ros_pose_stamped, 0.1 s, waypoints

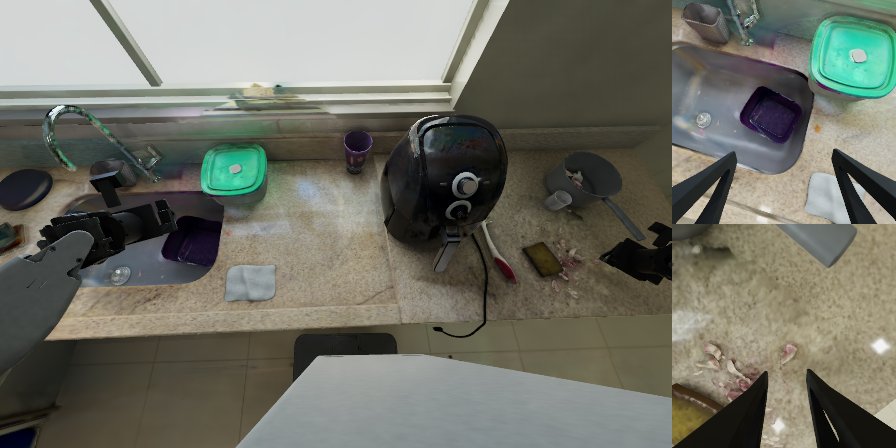R 348 -709 61, 27 -22 -94, -64 -77 0, 37. L 412 466 213, 55 17 -82, 30 -95 0, 89. Base. Head 0 65. Camera 164 61 736, 41 -2 -91, -1 -100 1
right_pose: {position: {x: 0.3476, y: -0.7088, z: 0.0605}, orientation: {x: 0.926, y: -0.333, z: 0.167, w: 0.061}}
right_gripper: {position: 0.0366}
left_pose: {position: {x: 0.4117, y: 0.4663, z: 0.2126}, orientation: {x: -0.943, y: -0.142, z: -0.298, w: 0.047}}
left_gripper: {position: 0.0892}
base: {forward: 0.0000, left: 0.0000, turn_left: 0.000}
head: {pan: 0.000, tilt: 1.138}

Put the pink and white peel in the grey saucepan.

right_pose: {position: {x: 0.3494, y: -0.7112, z: 0.0530}, orientation: {x: 0.926, y: -0.334, z: 0.167, w: 0.061}}
right_gripper: {position: 0.0377}
left_pose: {position: {x: 0.4121, y: 0.4662, z: 0.2129}, orientation: {x: -0.943, y: -0.142, z: -0.298, w: 0.047}}
